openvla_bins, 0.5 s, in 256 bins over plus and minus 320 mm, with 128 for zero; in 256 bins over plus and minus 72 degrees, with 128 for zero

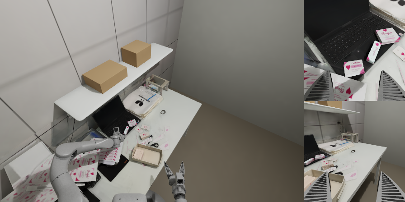R 159 457 1063, -2 -45 90, 100 3 3, 119. L -309 341 1369, -14 15 98, 98 -13 16, 119. Camera 1311, 3 -70 -72

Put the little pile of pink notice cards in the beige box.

128 128 128 128 128 128 253 127 130 128 128 127 128 251
